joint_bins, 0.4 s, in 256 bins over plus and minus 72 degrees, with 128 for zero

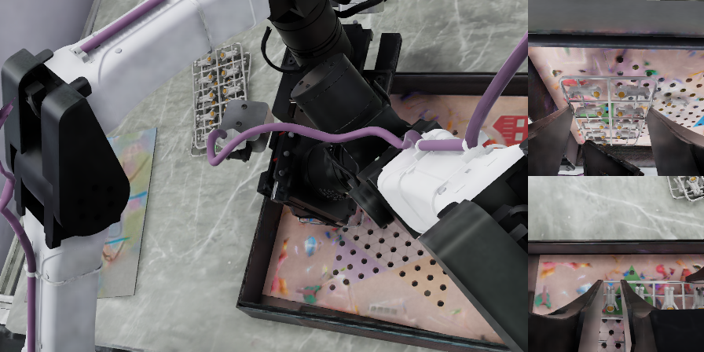R joints 47 113 65 9 -34 -25, 266 106 59, 2 85 -53, 100 -2 0, 19. L joints -31 136 118 -73 0 -28, 358 71 49, -1 1 -100, -5 -100 0, 76. Camera 2 -200 718, 36 44 -82, 21 -90 -39

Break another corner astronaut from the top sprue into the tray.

128 128 128 128 128 128 45 128 128 128 128 128 128 104
